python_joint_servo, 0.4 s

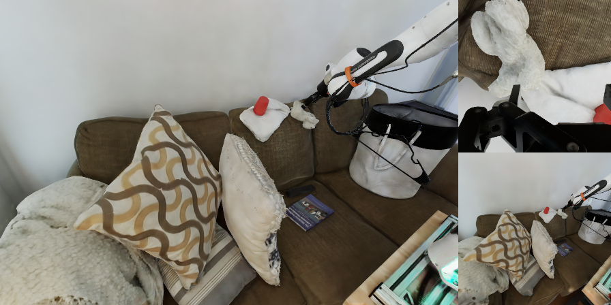R joints -23 29 9 -111 -6 177 -21, 744 -174 481, 58 -9 -81, -12 97 -20, 88. Camera 63 743 873, 69 -47 -55, -52 -85 7
arm.servo_j([-0.394, 0.512, 0.154, -1.943, -0.107, 3.090, -0.365])
arm.gripper.move(0.088)

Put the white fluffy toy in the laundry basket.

arm.servo_j([-0.348, 0.628, 0.035, -1.915, -0.258, 3.301, -0.550])
